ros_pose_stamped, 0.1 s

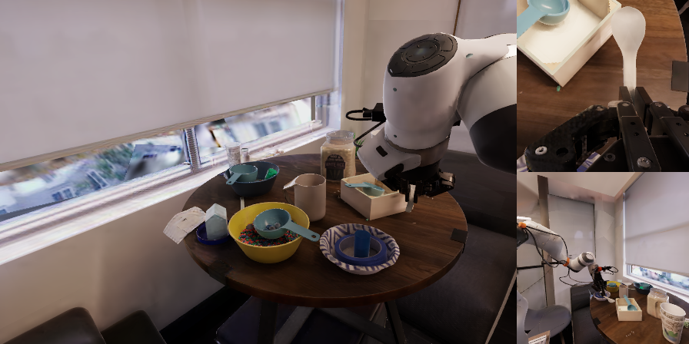R 459 46 107, 13 -56 -82, -97 -22 0, 10. Camera 292 620 400, 69 -62 -38, -69 -72 -8
pose: {position: {x: 0.4589, y: 0.0462, z: 0.1067}, orientation: {x: 0.746, y: -0.594, z: 0.236, w: 0.189}}
gripper: {position: 0.0105}

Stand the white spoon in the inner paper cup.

pose: {position: {x: 0.4746, y: 0.0234, z: 0.1280}, orientation: {x: 0.721, y: -0.640, z: 0.220, w: 0.147}}
gripper: {position: 0.0000}
